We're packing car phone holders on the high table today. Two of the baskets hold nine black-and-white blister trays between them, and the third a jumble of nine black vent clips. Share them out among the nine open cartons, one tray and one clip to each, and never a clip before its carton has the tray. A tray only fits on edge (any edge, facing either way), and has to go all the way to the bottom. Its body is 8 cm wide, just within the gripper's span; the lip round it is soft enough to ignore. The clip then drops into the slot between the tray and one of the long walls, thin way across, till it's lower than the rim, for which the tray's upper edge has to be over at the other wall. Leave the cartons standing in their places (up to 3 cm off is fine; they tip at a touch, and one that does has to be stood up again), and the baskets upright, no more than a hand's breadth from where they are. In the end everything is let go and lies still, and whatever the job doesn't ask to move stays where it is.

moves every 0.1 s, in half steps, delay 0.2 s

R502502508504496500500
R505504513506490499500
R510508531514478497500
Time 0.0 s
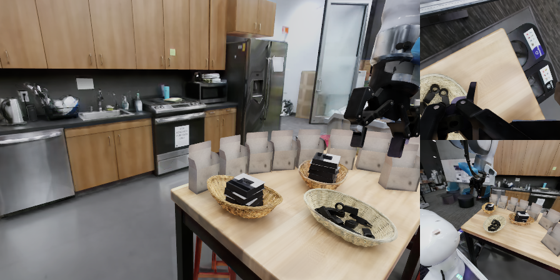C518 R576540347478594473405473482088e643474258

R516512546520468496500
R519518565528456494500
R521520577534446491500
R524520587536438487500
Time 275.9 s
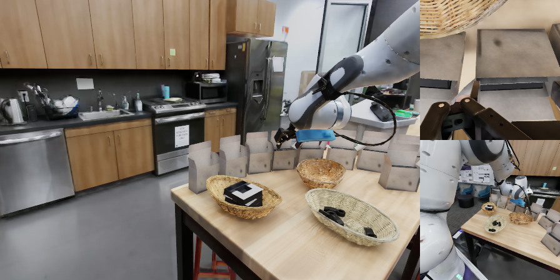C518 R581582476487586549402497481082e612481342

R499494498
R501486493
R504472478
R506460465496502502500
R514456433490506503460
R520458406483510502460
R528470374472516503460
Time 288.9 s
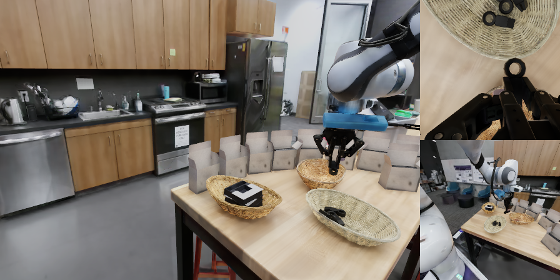C518 R595572413505599509405502530018e620464299

R487482566531490490490
R486482571532488487490
R485482583535486486490
R489484569530490488490
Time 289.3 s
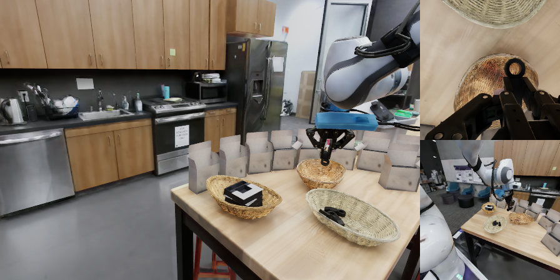C518 R592568423512595527403505524018e619464300

R485484574531490486490
R485480583533488485490
R487484568527490488490
R483484575529488487490
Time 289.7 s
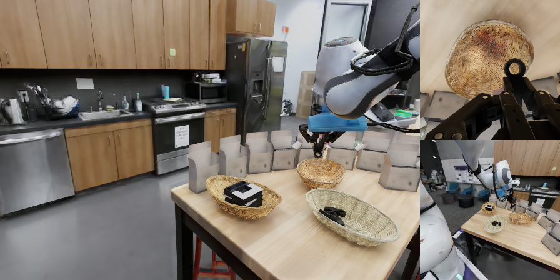C518 R591565433518589541403510521018e618464303

R481482583533486485490
R482486568527488490490
R479492575527486495490
R476494583528480497490
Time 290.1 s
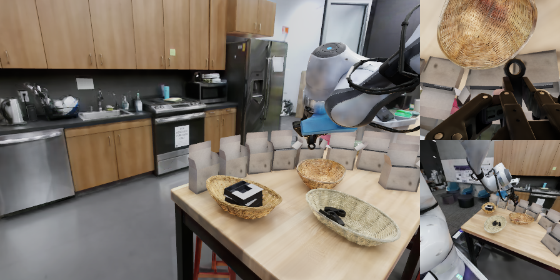C518 R589561443523580556403515518018e617465308

R481496567520484499490
R478506573519478506490
R474510582521472514490
R478510564516476512490
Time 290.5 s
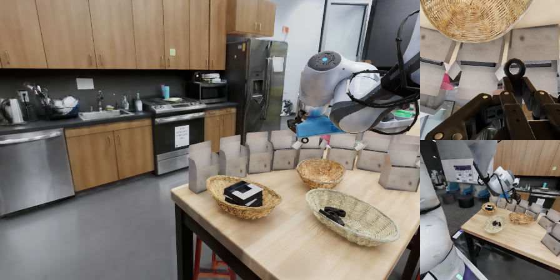C518 R587560453520572567402516513018e617467315

R481520571516472517490
R476520579519466519490
R477516562515472515490
R481520562513474516490
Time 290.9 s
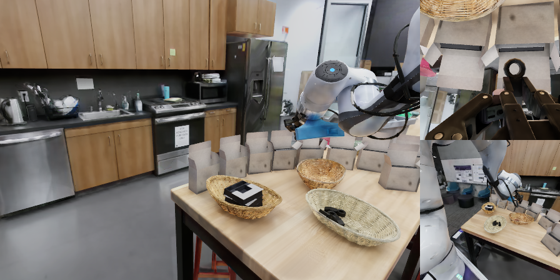C518 R584560464507564576400510501018e617470324

R479518545508480511490
R473516546511478512490
R479516541508480511490
R478524544508480514490
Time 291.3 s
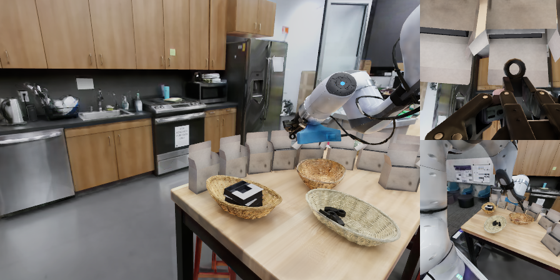C518 R583563472497558581401506492018e618474333

R479532545507482512490
R481532533501486511490
R486538525498490508490
R487540518497494506490
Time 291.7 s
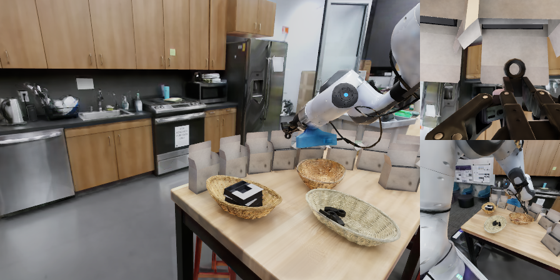C518 R581565478488552584401503485018e620479340

R488538511496494505490
R490534507496496502490
R493530504
R495526503
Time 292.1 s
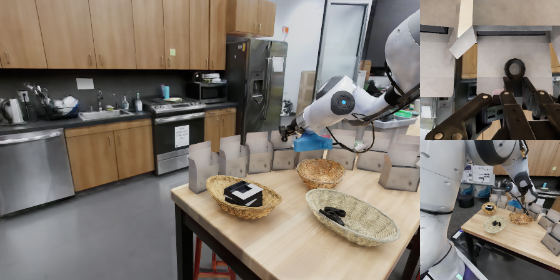C518 R580570482486552584401501483018e622483345

R496524500
R497520499
R497520499
R497520499
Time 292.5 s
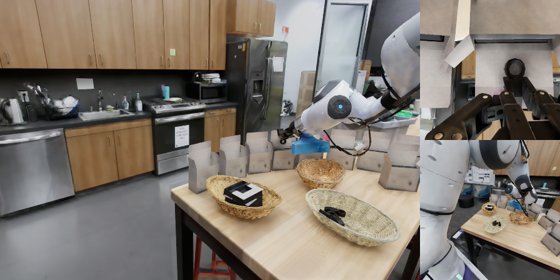C518 R579573484486552584401501483018e622485348

R497516495
R498514492
R498510492
R500508491
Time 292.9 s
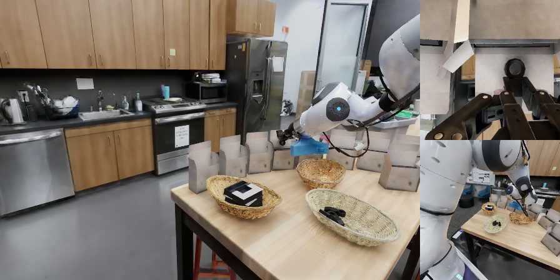C518 R579574484486552584401501483018e622486348

R500508491
R499508489
R499508489
R499506489
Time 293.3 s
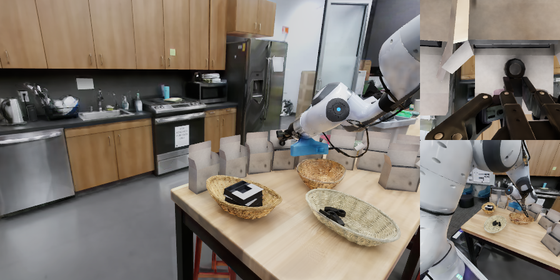C518 R579574484486552584401501483018e623486349

R500504491
R500504491
R500502491
R501502493
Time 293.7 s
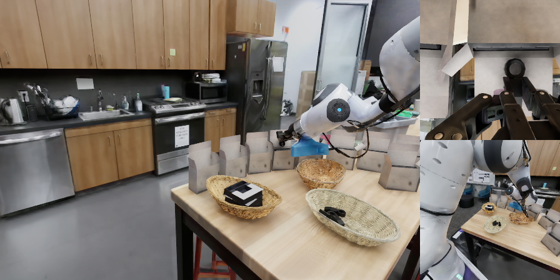C518 R579575484485553584402500482018e623486349

R500500496
hold
R501496497
R502496499
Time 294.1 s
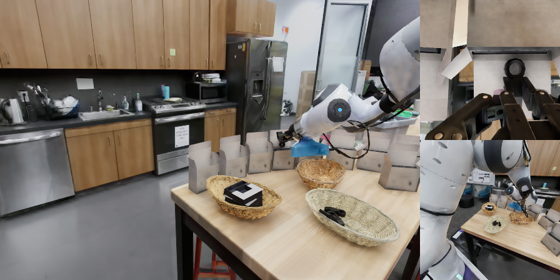C518 R579575483485553583402500482018e623486349

R502496499
R502496499
R502496499
R502496499
R502502499
R500510500
R501514497
R500518500
R501516497
R503514496
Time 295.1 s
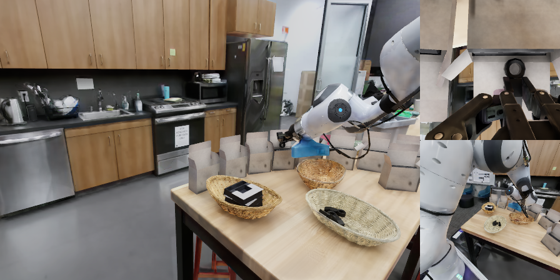C518 R579576482484554583402500481018e624486349

R502512495
R503510494
R503510496
R504510498504504503490
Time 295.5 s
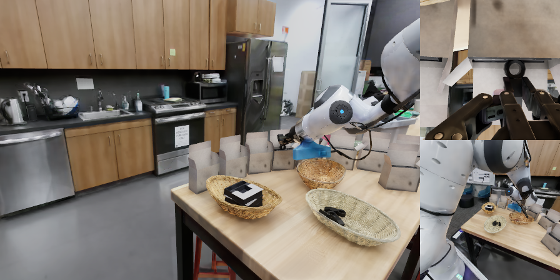C518 R579578481484555582402501480018e625486349

R502514499502504504490e514504504
R503516501502504504490
R502522504
R501528506
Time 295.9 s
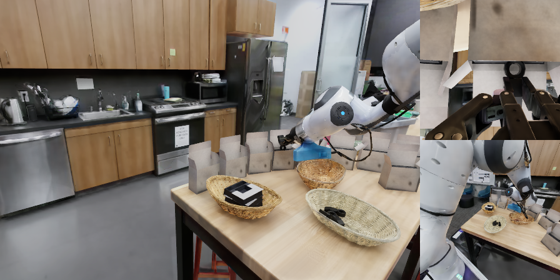C518 R579578480484554582402500480018e625486349

R499532507
R499532507
R499530507
R501528506
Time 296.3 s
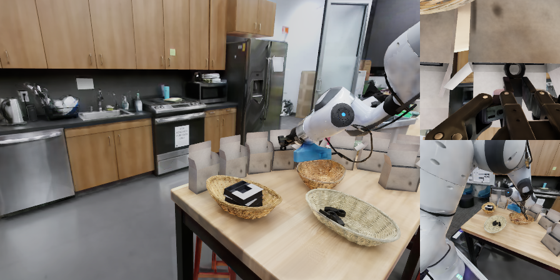C518 R579579480484553583402501480018e626486349

R501528506
R501528506
R501528506
R500528504
R501526502
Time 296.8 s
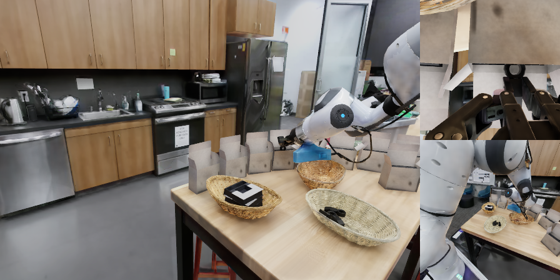C518 R579579481484553583402501481018e626486349

R502524499
R502524499
R502524499
R501510497
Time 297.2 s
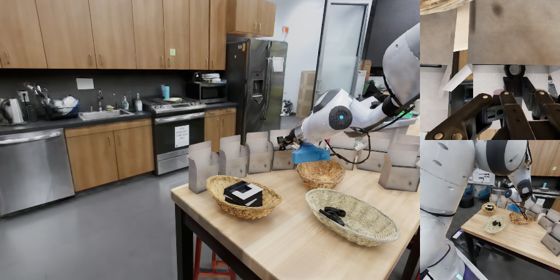C518 R579579481485552584402501481018e626486349

R503496496
R502482495
R501468493
R502468499
R501470506
R499472514
R497474520
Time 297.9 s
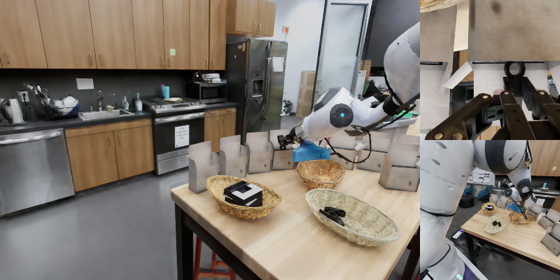C518 R579578481484553583402499482018e626486348

R493476517
R492478515
R493480513
R492482511
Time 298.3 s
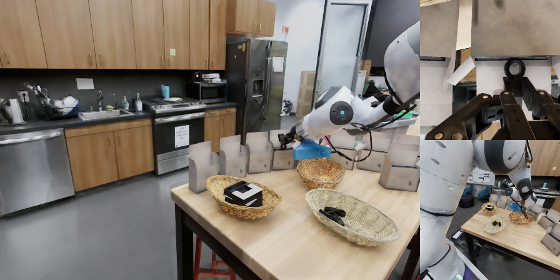C518 R580577482485553583402499483018e626486348

R492482511
R492482511
R494484510
R497490506
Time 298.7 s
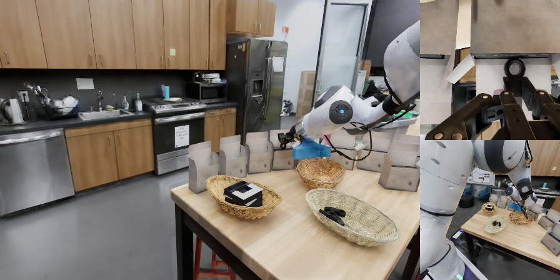C518 R579576482485553583402500482018e626486349

R499496503
hold
hold
hold
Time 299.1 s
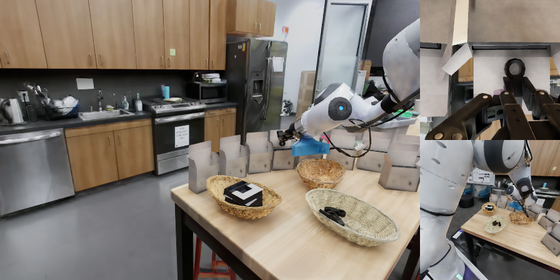C518 R579574483484553583402500481018e625486349

R499508503
R497512506
R496514509
R496512509
R498508508
R499504507
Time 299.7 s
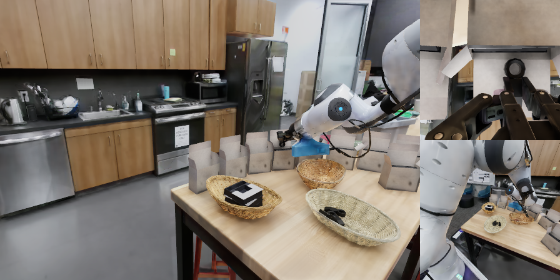C518 R578576483484554583402500481018e625486349

R501502506
R501502506
R501502506
R500502504
R500502504
hold
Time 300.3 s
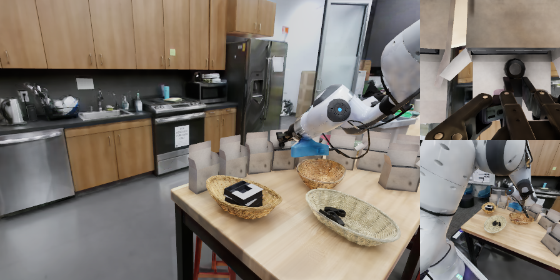C518 R578576484484554583402500481018e625487350

hold
hold
hold
hold
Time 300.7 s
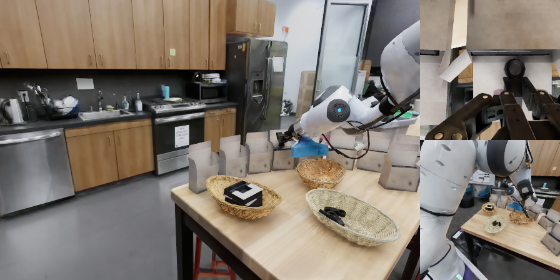C518 R578576484484554583402500481018e625487350

R500504500
R499510498
R499512494
R499514489
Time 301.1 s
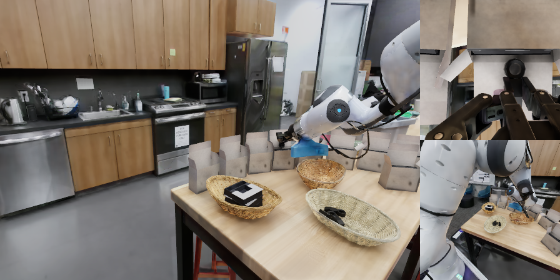C518 R579577485485554583402500482018e625487350

R500510484
R503508480
R506508477
R507506476
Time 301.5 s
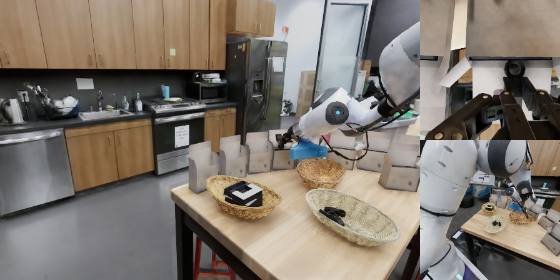C518 R578578484485554583402501481018e625488351

R508508480
R507508483
R506510486
R504514486
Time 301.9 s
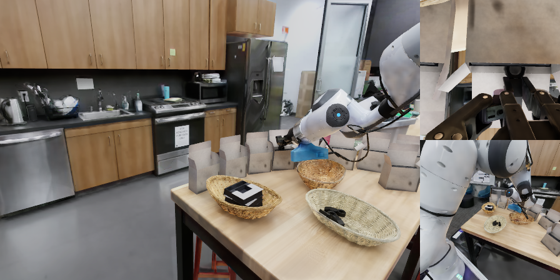C518 R578580483485554583402502481018e626488351

R505518488
R505514488e522502499
R503510489e521500498
R505504488
